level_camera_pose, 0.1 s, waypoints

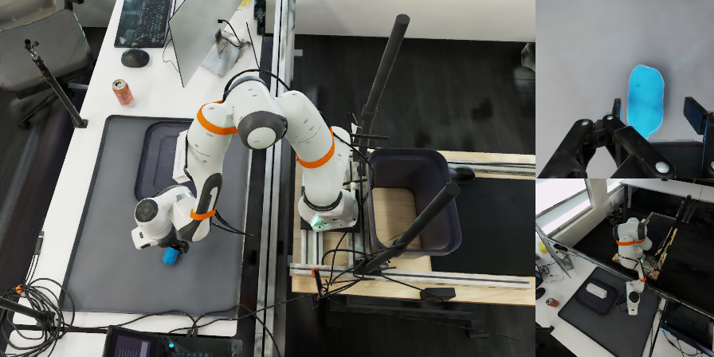R -329 1405 438, 2 100 1, 94 -1 -34, 70. Camera 1454, 0 89 45, 100 0 0
R418851359502600501594499466070

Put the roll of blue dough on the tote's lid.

R416858358500600501593500464070
